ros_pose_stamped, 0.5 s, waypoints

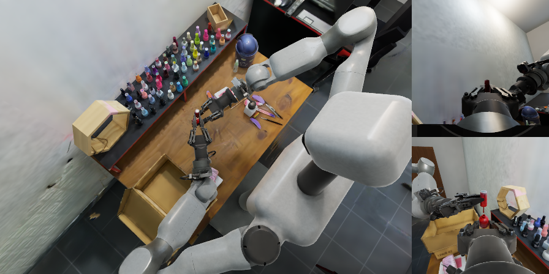R 429 -6 356, 30 89 -33, 94 -34 -4, 28. L 424 -13 433, 69 -67 27, -66 -73 -14, 16. Camera 172 245 1330, 18 -22 -96, -77 -63 0
right_pose: {position: {x: 0.4287, y: -0.0060, z: 0.3557}, orientation: {x: -0.675, y: -0.460, z: -0.461, w: 0.347}}
right_gripper: {position: 0.0282}
left_pose: {position: {x: 0.4235, y: -0.0128, z: 0.4331}, orientation: {x: 0.542, y: -0.270, z: 0.757, w: 0.246}}
left_gripper: {position: 0.0160}

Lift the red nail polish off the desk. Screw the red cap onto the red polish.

right_pose: {position: {x: 0.4283, y: -0.0082, z: 0.3701}, orientation: {x: -0.674, y: -0.460, z: -0.462, w: 0.347}}
right_gripper: {position: 0.0138}
left_pose: {position: {x: 0.4240, y: -0.0111, z: 0.4205}, orientation: {x: 0.543, y: -0.268, z: 0.756, w: 0.246}}
left_gripper: {position: 0.0000}
